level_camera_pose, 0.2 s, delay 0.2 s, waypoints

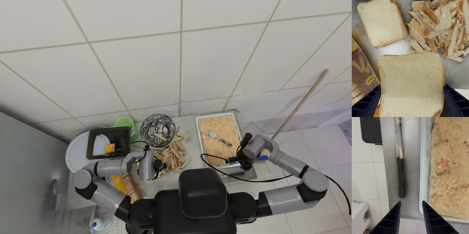R 384 1133 190, -6 98 -18, -15 17 97, 34. L -142 1059 152, -3 99 12, 97 0 23, 91. Camera 1244, -1 91 42, 100 1 0
R596783298494598482485517597034 L465765288497599512597500523091

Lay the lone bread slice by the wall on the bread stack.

R596783297494598483485516598034 L458778301494598520593498537091
